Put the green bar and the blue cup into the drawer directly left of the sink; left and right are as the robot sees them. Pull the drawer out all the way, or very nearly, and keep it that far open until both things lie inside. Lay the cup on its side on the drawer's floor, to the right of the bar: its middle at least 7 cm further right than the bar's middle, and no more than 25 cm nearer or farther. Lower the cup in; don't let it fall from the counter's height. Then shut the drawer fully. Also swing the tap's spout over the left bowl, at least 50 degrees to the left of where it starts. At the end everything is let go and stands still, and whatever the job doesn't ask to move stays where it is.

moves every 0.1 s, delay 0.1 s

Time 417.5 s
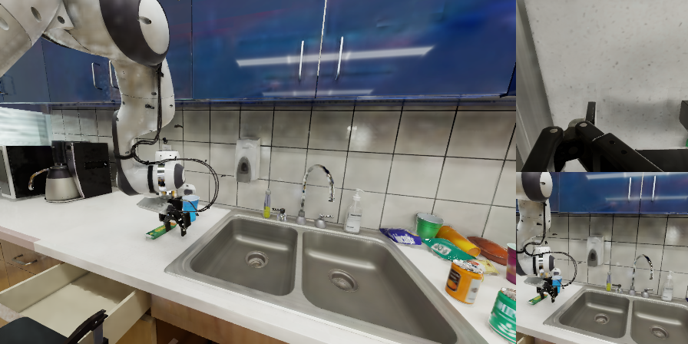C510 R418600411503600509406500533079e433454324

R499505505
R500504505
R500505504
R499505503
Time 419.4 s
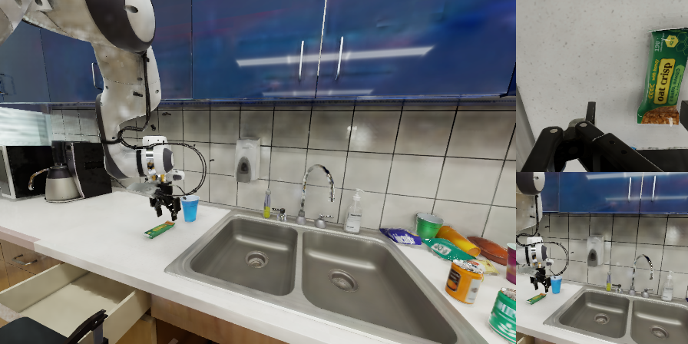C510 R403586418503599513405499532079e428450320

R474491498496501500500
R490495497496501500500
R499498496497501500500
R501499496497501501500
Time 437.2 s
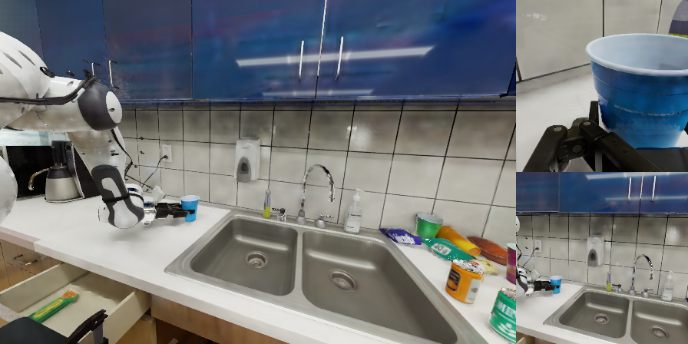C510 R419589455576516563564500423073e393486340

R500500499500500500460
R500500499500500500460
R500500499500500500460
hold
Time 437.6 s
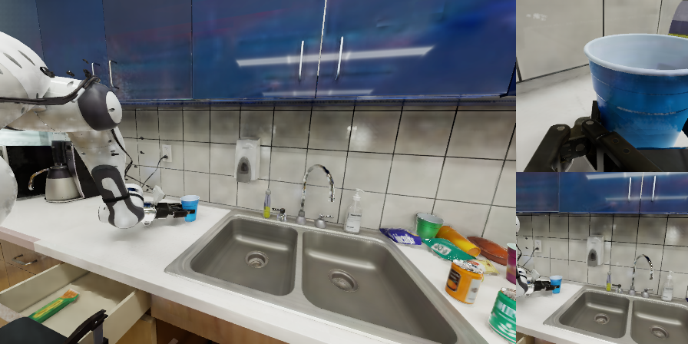C510 R419589455576516563564500423071e393485340

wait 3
R498485496
R495470492
R484459474493499503490
R474453455486499507490
R463465431476498512490
R458477414469497515490
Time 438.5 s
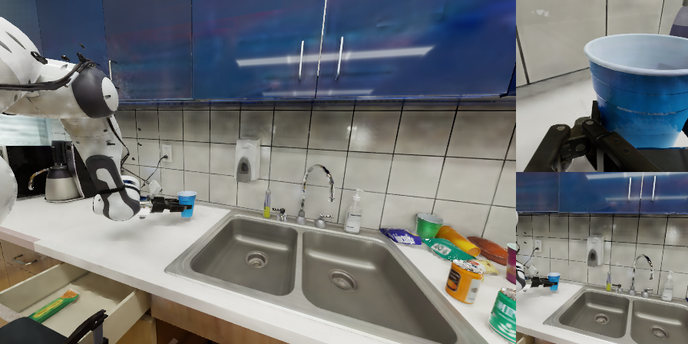C510 R414582452575522563565498424071e394477336

R457488404465496517490
R460494400464495518490
R463497400463495518490
R464498402463495518490
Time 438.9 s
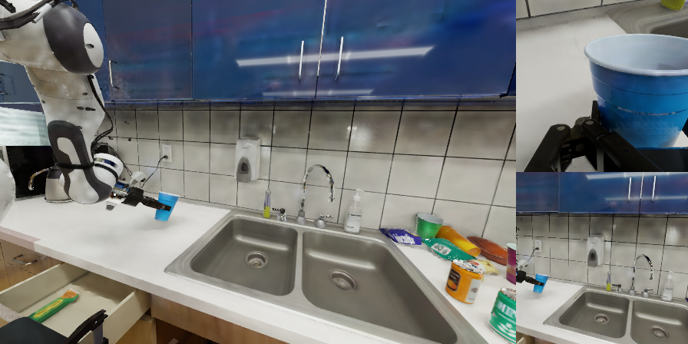C510 R398580429565554553570485430071e398458324

R463498404463495518490
R462498406464494518490
R461499407465494518490
R461500407465493518490
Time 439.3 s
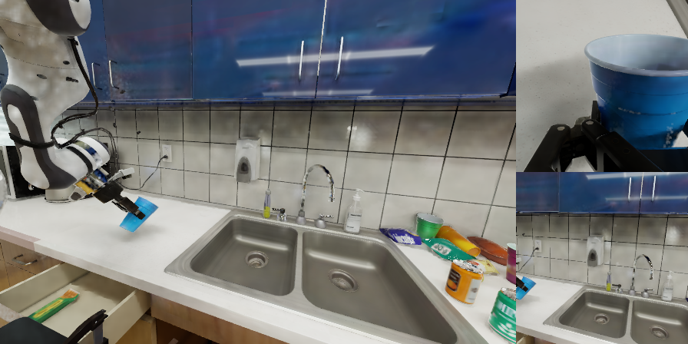C510 R386581406552579533576476439071e404447314

R464505407465491517490
R467510407466489516490
R474516410470487514490
R480520414472486512490
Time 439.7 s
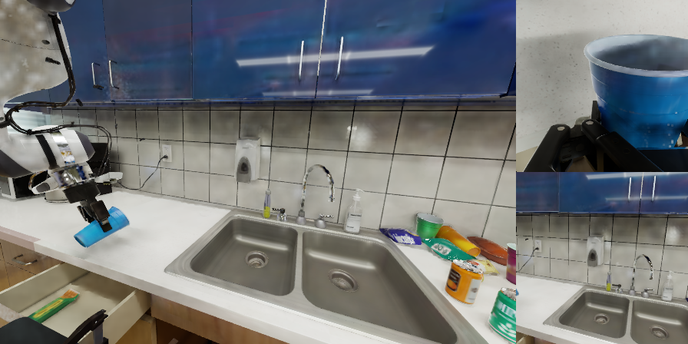C510 R372583376533594501586471458071e406442307

R487518428478488509490
R491514442483490508490
R496508463489493505490
R499503478494496504490
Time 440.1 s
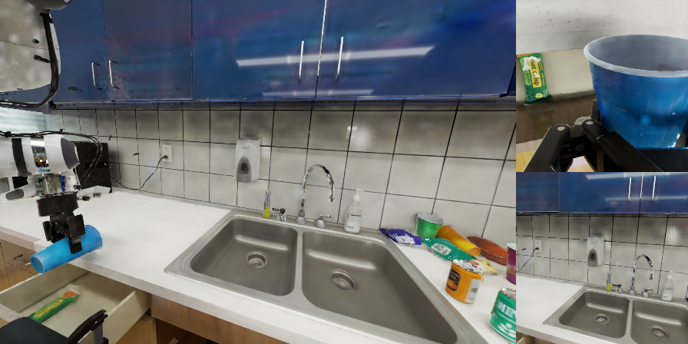C510 R367588358526595485592471474071e407442306

R501500488497498502490
R501499491497500502490
R501498491
R501498491
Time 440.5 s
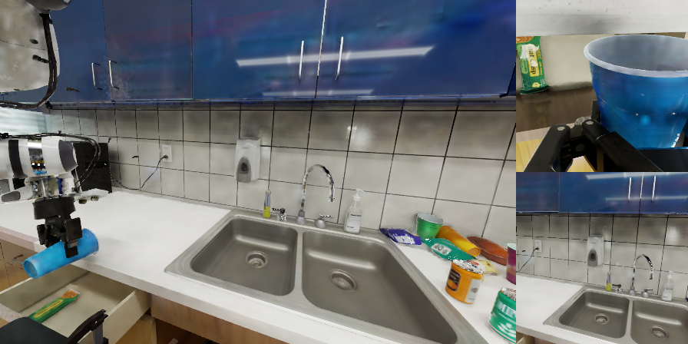C510 R366590355524595482593472478071e407441305

R501498492
R501497495
R501497497
R501497499
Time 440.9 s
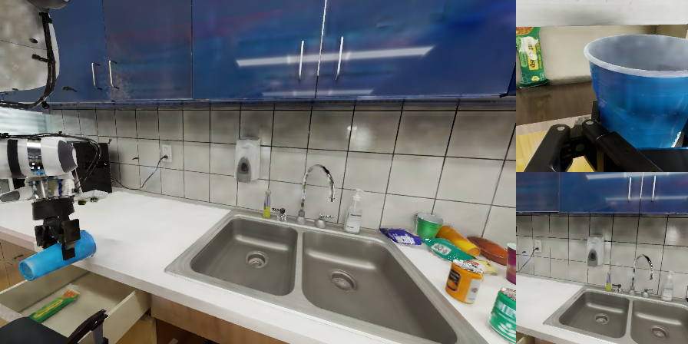C510 R366590353523595480594473478071e407441305

R501498499
hold
hold
hold
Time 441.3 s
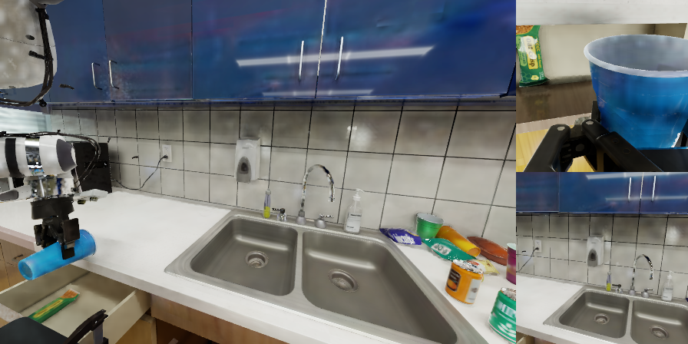C510 R366589353523595480594473478071e407441304

hold
R500513500
R500525500
R499538500
R499549502
R498556503
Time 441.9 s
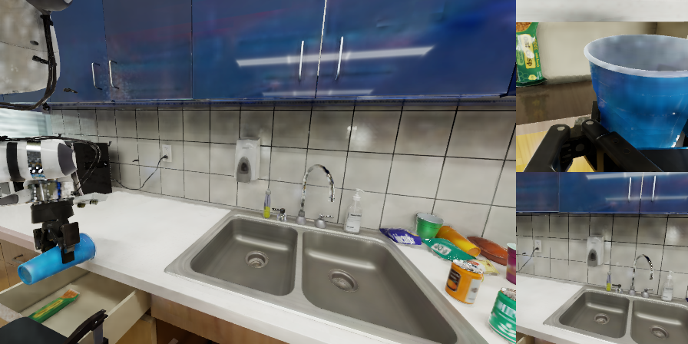C510 R367591352523595480594473479071e407442306

R497559503
R495558505
R493558506
R493557508502500499490
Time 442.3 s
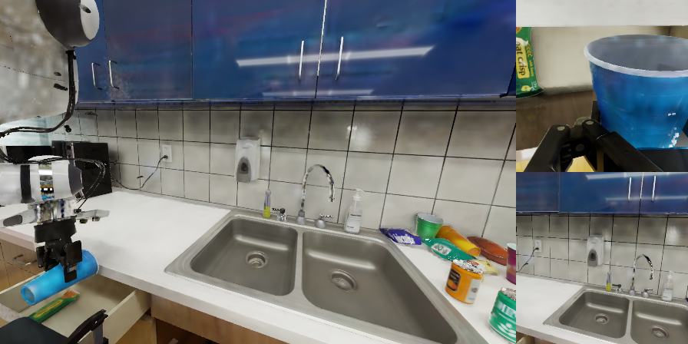C510 R368606351523595479594473479071e405449317

R494556508503500499490
R495552509507500500490
R495548509510501501490
R496540508511501502490
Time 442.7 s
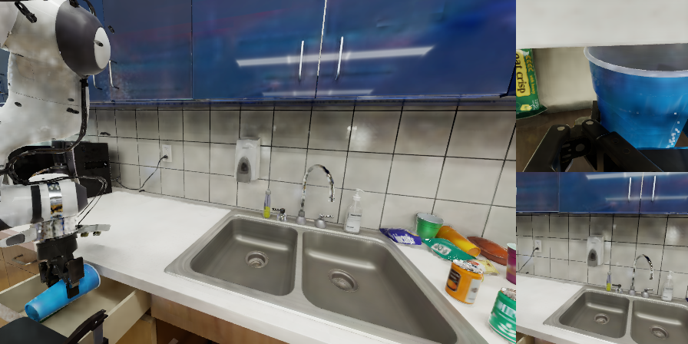C510 R367619352522596482594474479071e401457325

R497532507512501502490
R498526506512500502490
R499523504512500502490
R500522502512500502490
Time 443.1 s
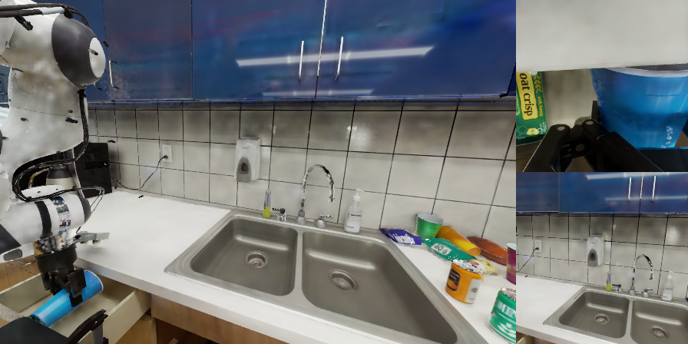C510 R367627354519598493595480476071e396461327

R500522501512500502490
R501522500512500502490
R501523500511500502490
R501523500511500502490
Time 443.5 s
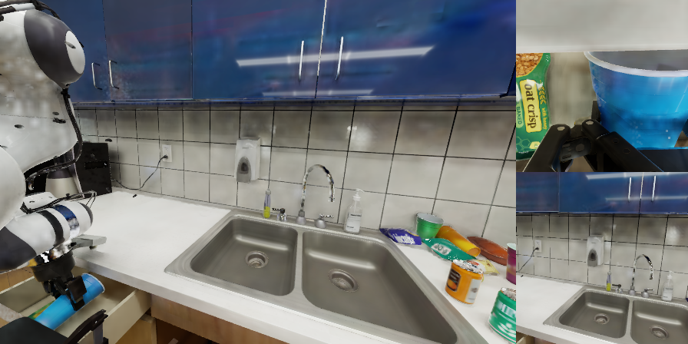C510 R366631355516599506595486474071e386464324

R501523501510500502490
R502519501507500501490
R501516502504499500490
R501513504
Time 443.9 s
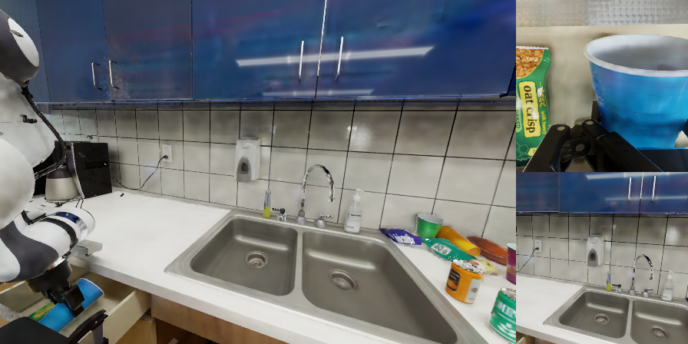C510 R366634355513598514596491472071e373468317

R503510505
R504508506501500500517
R504508504501500499517
R502508503501500499517
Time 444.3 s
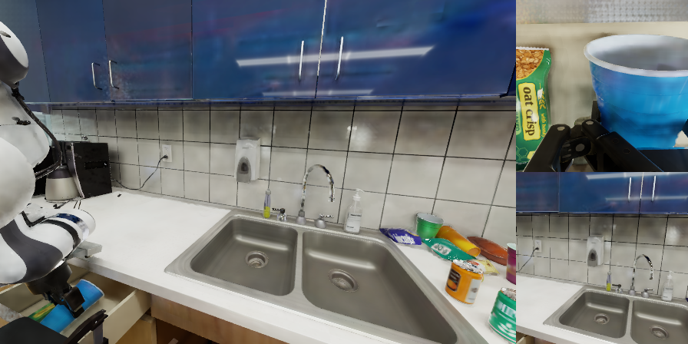C510 R367635355513598515596491472075e370471316

R499506501501499499510
R498504500
R499502499
hold
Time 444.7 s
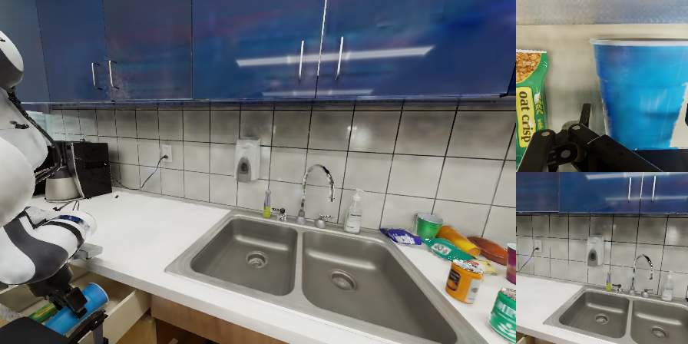C510 R367637356514598516596491472088e368473316

Re504498502
R501498500e505497503
R501498501
R501498502
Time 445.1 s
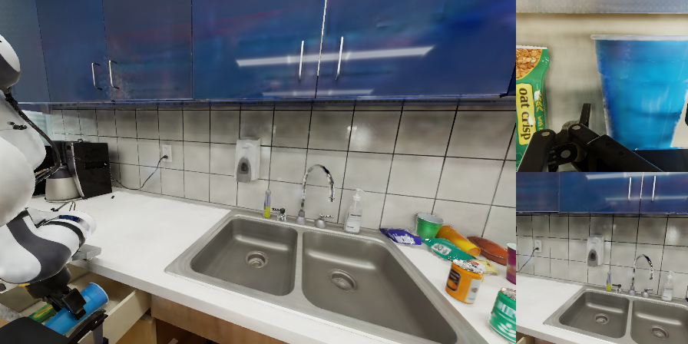C510 R367637355514598517596491473088e367473315

R501498501
hold
R499498499
R499498498
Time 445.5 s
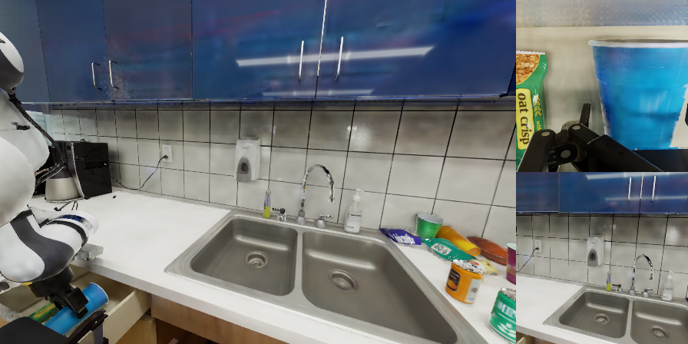C510 R367637356514598516596491472088e367473316

R499498499
R500497500
R500498500
R501498500
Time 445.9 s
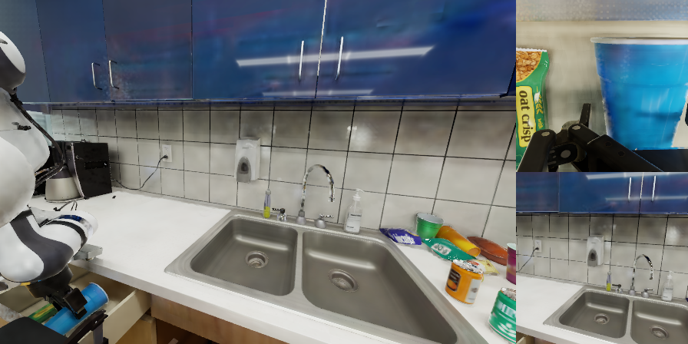C510 R367637356514598516596491473088e368473316

hold
R502499499
R502500498
R501500498
R501500498
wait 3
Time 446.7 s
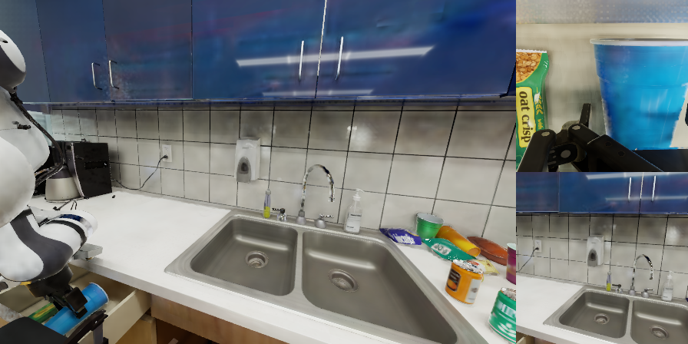C510 R367637356514598516596491473088e368473316

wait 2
R498491498496501500500
R498485500495500500500
R497469501491500499500
R498447504485500498500
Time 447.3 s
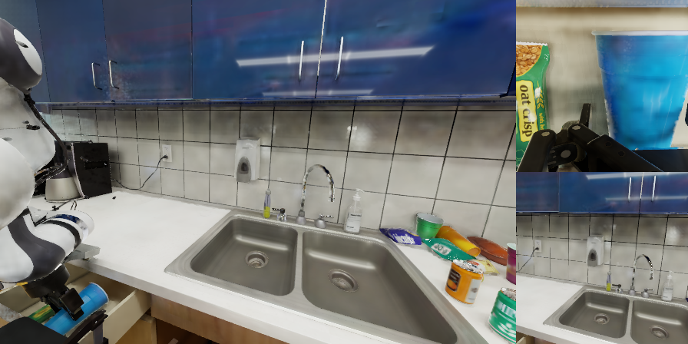C510 R366636355515598514595489472088e375469320

R498432500480500497500
R485426489482500495481
R472428478485500493481
R451444462494500489460
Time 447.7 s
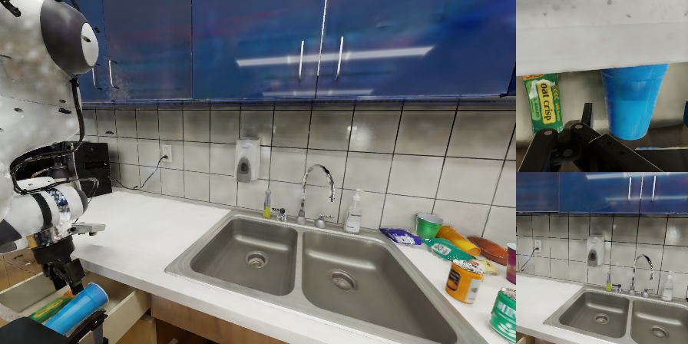C510 R363618357520598498594480471080e396456322

R434459451501501487463
R428481444513504489460
R428497441522507491460
R440519444529508494460
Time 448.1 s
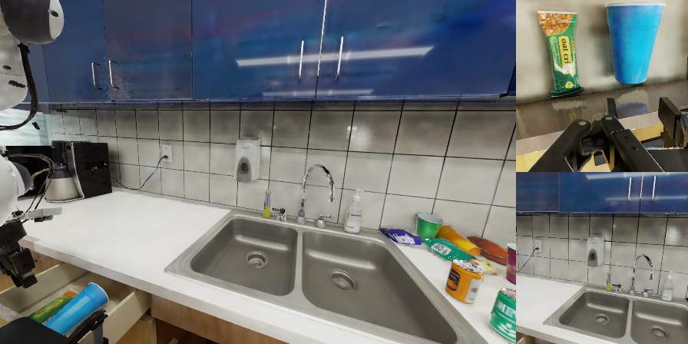C510 R346604344532595503590471468041e392449310

R452535450533509496467
R468562469529508498475
R480585485524507499485
R491594504517506499494e432576514
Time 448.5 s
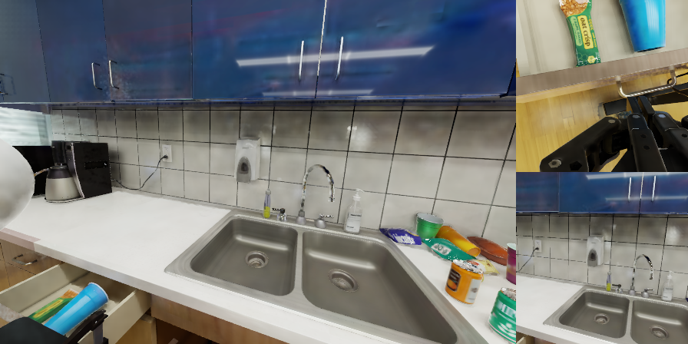C510 R333609328536588532587481454004e375454301

R497596516513505499500e440581518
R500575525508504499500
R501553529504503499500
R499532528
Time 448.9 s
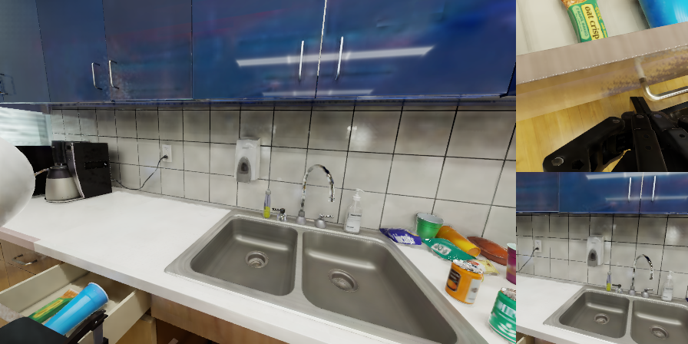C510 R334630332538582542585487449001e362469304

R498519526
R502514532504500501500
R507514544508500500500
R512515557513500500500
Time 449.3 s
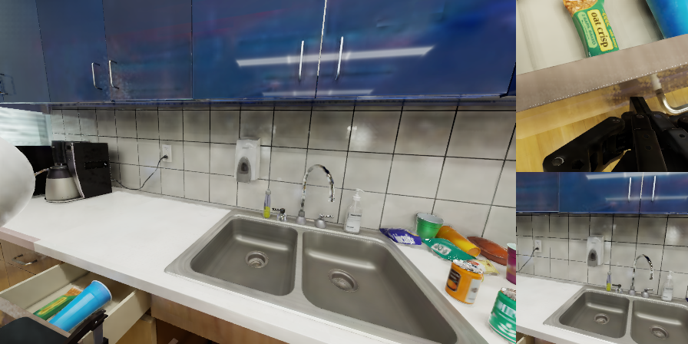C510 R335633339539581544584489447001e360474307

R514516566517501500500
R515516570519501500500
R516516570520501500500
R514517563518501499500
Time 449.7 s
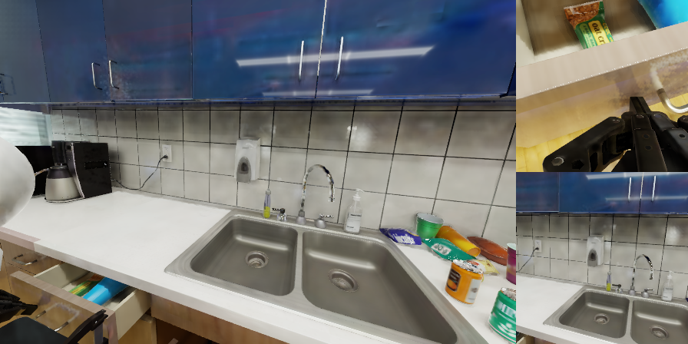C510 R339633357538574556583498444001e359477308

R512517556516501498500
R510517547513500497500
R508517541510499497500
R506516533507499497500
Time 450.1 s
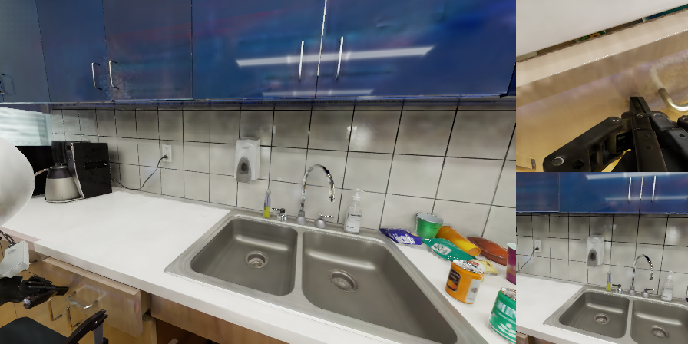C510 R343634373540564565582507443001e357482309

R505516528505499498500
R504515523503499498500
R504515521
R503515520
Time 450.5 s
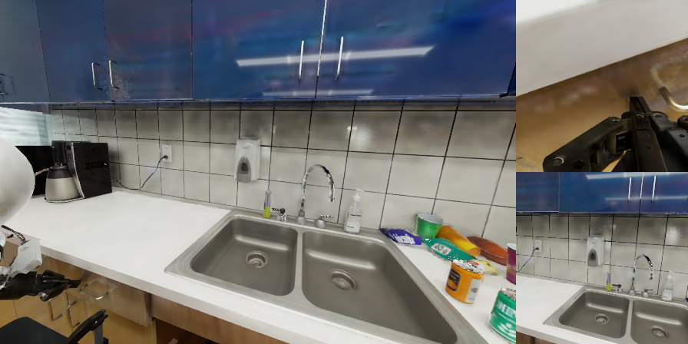C510 R345634380541561568582508444001e356485310

R503515520
R502515516
R502515513
R501514511
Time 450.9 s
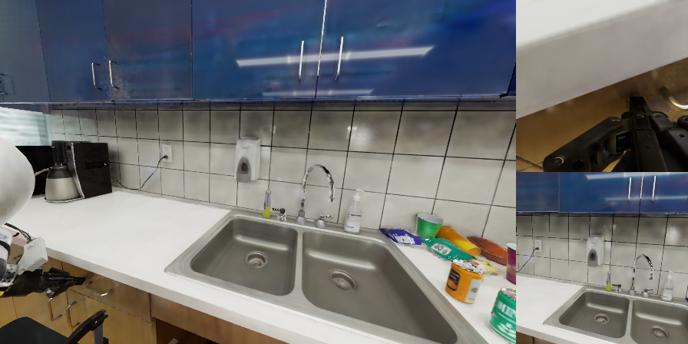C510 R346634382541560569582509443001e356486311

R501514511
R501514511
R501514511
R501514511
R502512510
R503510510
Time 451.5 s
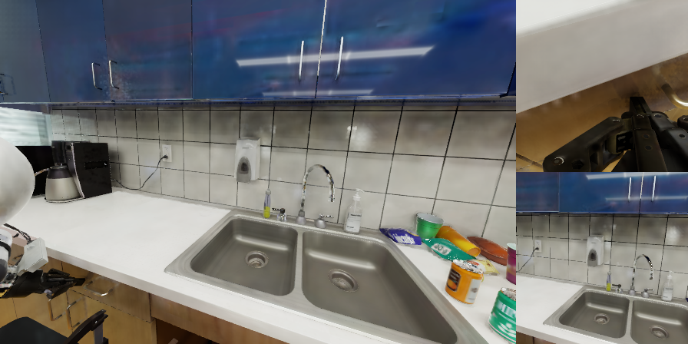C510 R345635382541560569582509444001e356487311

R504507510
R504503510
R500500500500500500500
hold
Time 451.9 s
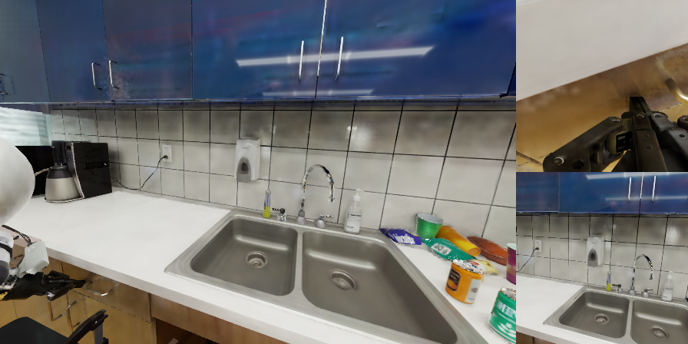C510 R345637383540561569583508444001e356489311

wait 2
R495493488
R489487475
R484470457499502502500
R481454439497504503500
R496431438492511509514
R514413444488516514509
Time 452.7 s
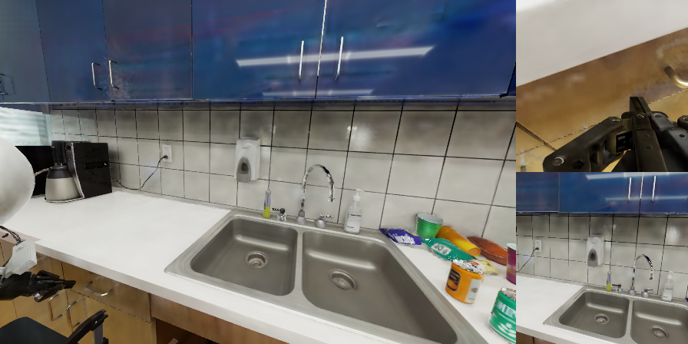C510 R340633377539563567581511443002e357483309

R532401457484520518514
R543398464480522521505
R554403471480525524514
R558409475482526525508
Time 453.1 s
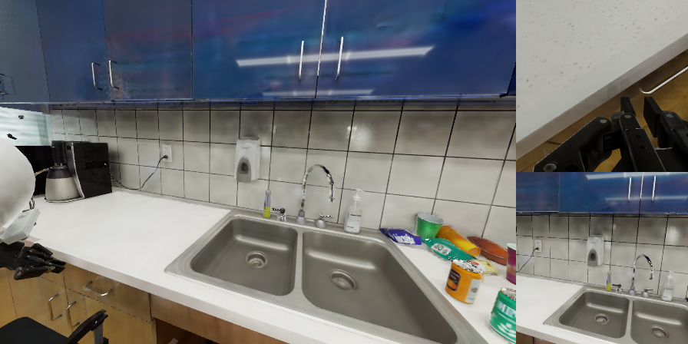C510 R344608372539576551565516426019e372460305

R564423482487527525515
R567436488491528524508
R570453497496530522514
R571466505499531521508
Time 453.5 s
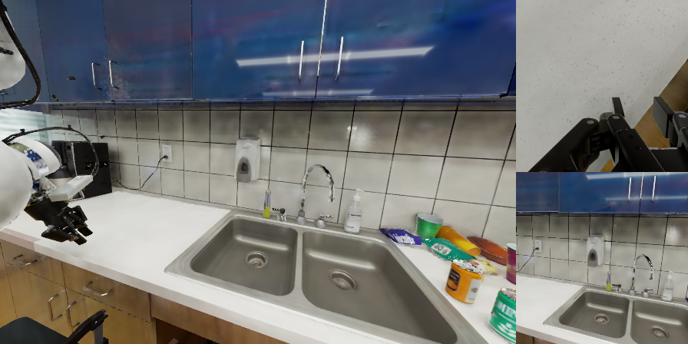C510 R360587376532589533540519410035e395442300

R570476512501531520515
R567481516501531520510
R565483520502531520515
R562483523503531519508
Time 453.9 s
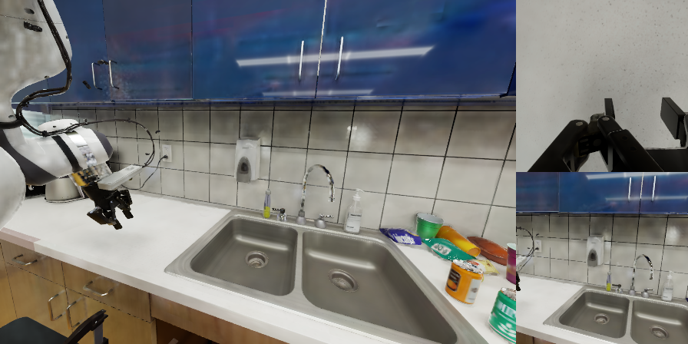C510 R388577389523594525498526403050e409437296

R560483525503531519515
R558483528503532519508
R558482530504531519513
R559482531505531518506
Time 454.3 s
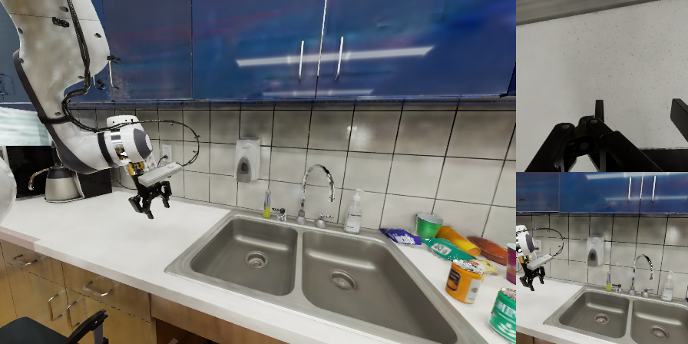C510 R409572399515596523465527410066e415436296

R561484529505530517510
R562487527505530516506
R564488522506530516511
R565488518507529515506
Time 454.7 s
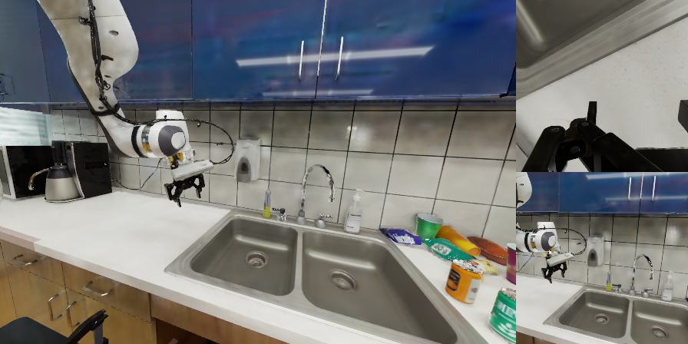C510 R436563411506596527429523433078e421437298

R566487512507528515507
R566486508508527514500
R566486501508526513500
R566486497509525512500
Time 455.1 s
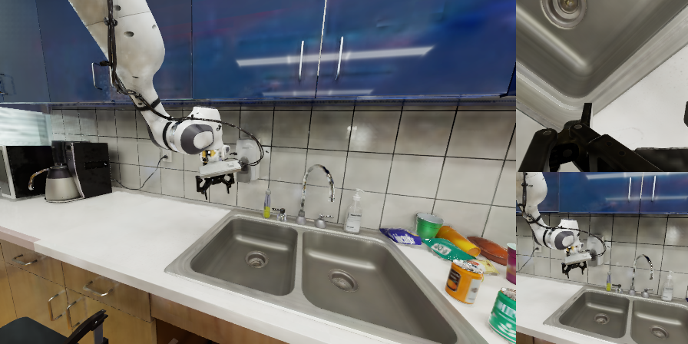C510 R460558416504594533411518457086e425438300

R565486491509523511500
R564486487510522510500
R564486484510521509500
R564486483511521508500
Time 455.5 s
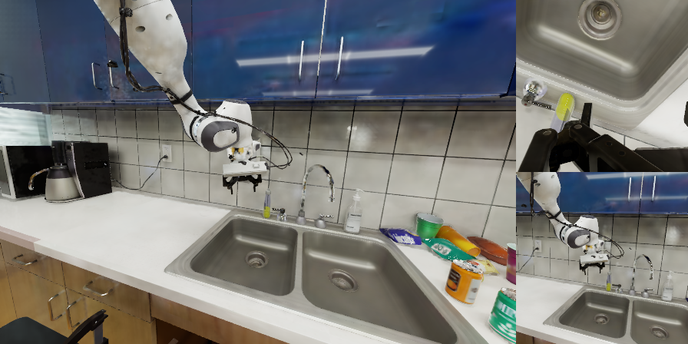C510 R490551412506590543402513488086e431438299

R564486483511520508500
R565486485511519507500
R566487489510516507500
R567488492510514507500
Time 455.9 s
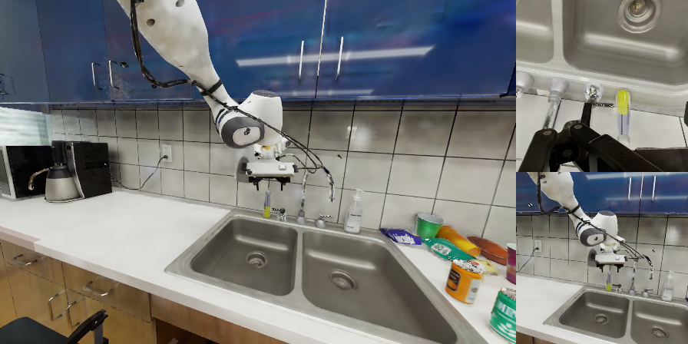C510 R517544405513585551401508512086e436438298

R567490497509510506500e527513514
R569490501509507505500e532517517
R570492507509503504500
R570492511509501504500
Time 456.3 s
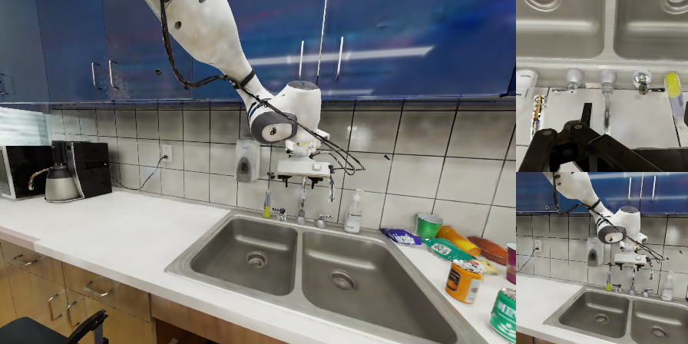C510 R543538398519581555404505526086e443441301

R567494516509499503500
R564495519508497503500
R550498522507497502500
R538499523507497502500
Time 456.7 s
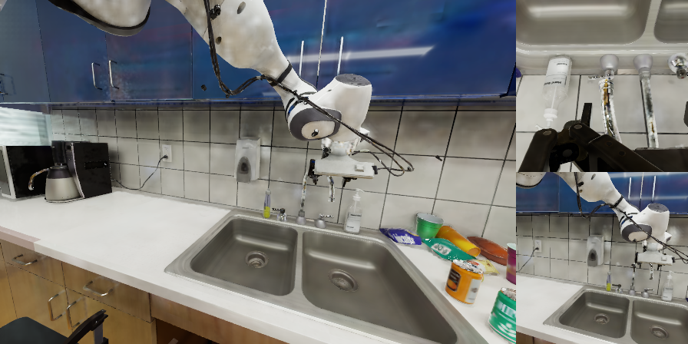C510 R565534395521578559404503529086e453447305

R517502525506497503500
R501503525505496503500
R490503524504496504500
R485502522504497504500
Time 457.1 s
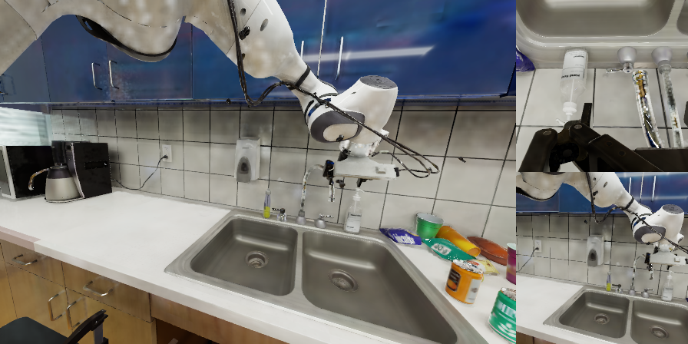C510 R578533396521576561404504529086e461454308

R484502520504497504500
R484502518504497504500
R487503514503498503500
R492502508502499502500
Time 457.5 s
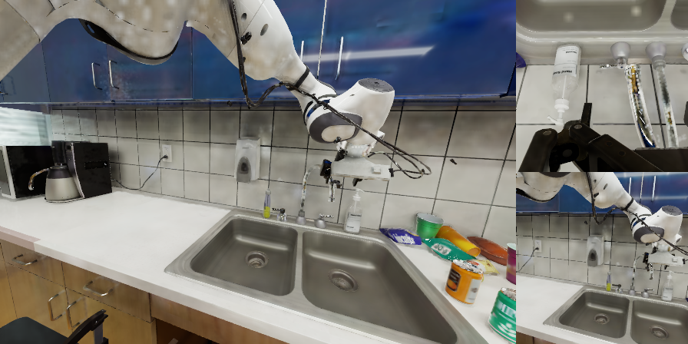C510 R576533400519575563404501527086e461455309

R496502503
hold
hold
hold
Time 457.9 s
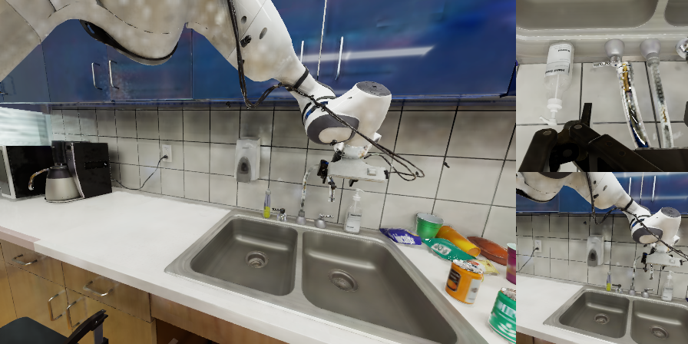C510 R575533401517575564404499526086e461455309

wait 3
R500511509
R500523518
R501537529
R505546537
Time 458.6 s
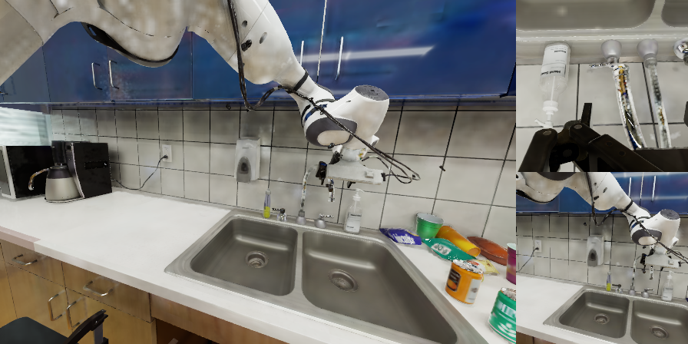C510 R573536404516575565403498525086e462456310

R500544538
R494538537499502497500
R479523524500502497500
R467509513500501497500
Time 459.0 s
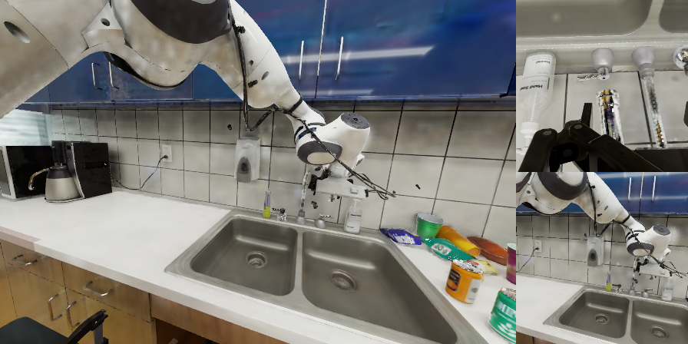C510 R570550414515575565403497525086e464463316

R455500503
R438499501
R426499505
R418499509
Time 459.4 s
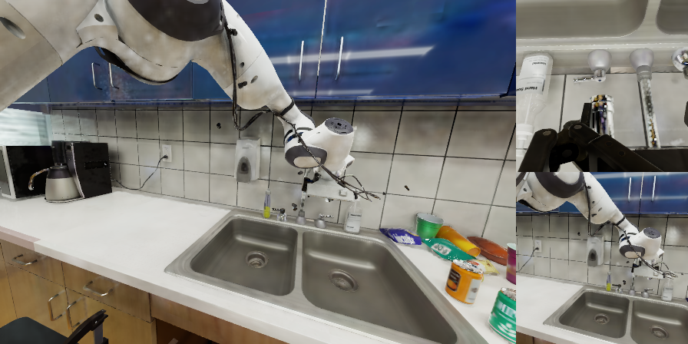C510 R566551414519574564404500528086e461461317

R415499516
R414498522500497501500
R416499529500496501500
R423499528
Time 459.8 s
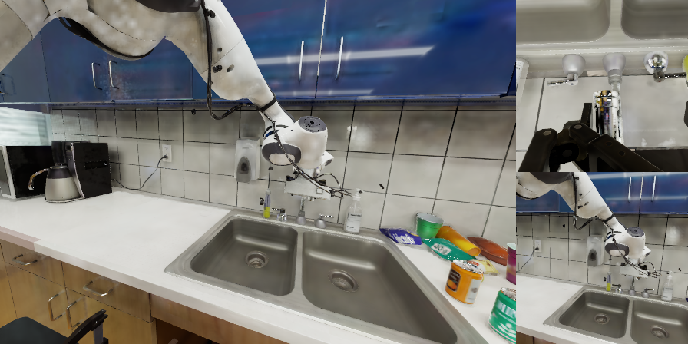C510 R549551415519574564404500528086e453453314

R440499520
R453498514
R461495512499503500500
R464494512499503500500
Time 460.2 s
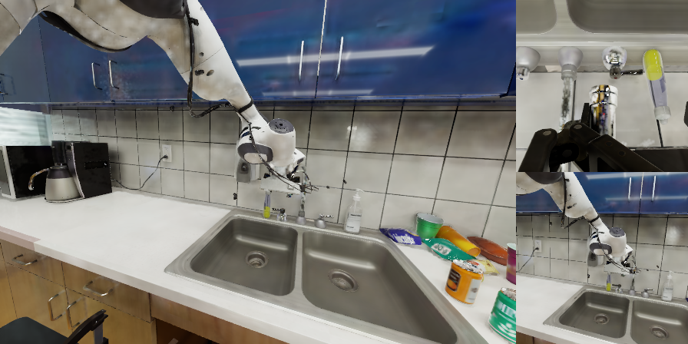C510 R527552428515574565403499523086e446451316

R478483494499503500500
R492472476499503499500
R496457456499503499500
R495446443499503499500
